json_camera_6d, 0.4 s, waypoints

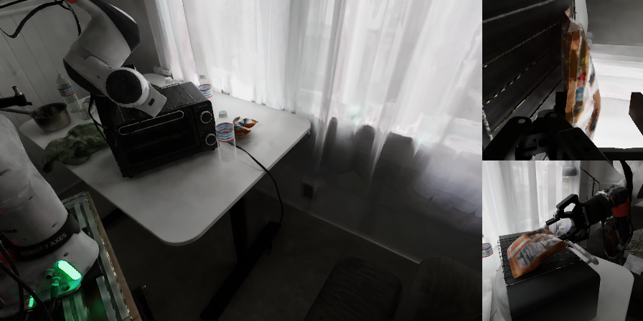R -332 -225 891, -26 -21 94, -17 -95 -26, 58. Camera 627, -7 -78 -62
{"arm": {"position": [-0.332, -0.225, 0.891], "rotation": [-0.949, 0.231, -0.213, -0.172, -0.949, -0.264], "gripper": 0.058}}

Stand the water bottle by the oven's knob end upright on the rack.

{"arm": {"position": [-0.306, -0.204, 0.843], "rotation": [-0.947, 0.254, -0.199, -0.252, -0.967, -0.038], "gripper": 0.078}}
